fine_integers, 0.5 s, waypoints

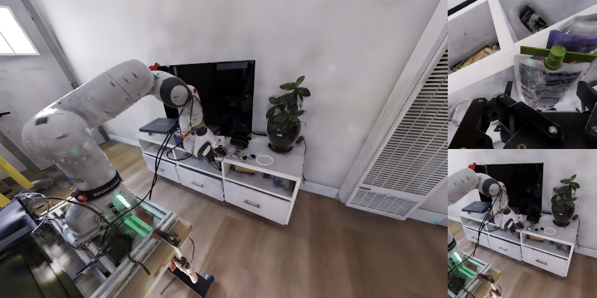R 676 -88 513, 61 5 -79, 29 91 28, 87. Camera -98 -589 1121, 72 44 -54, 48 -87 -7
67614,-8822,51324,4979,24510,2375,8693

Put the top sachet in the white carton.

67802,-9054,51000,5171,24415,2188,3397
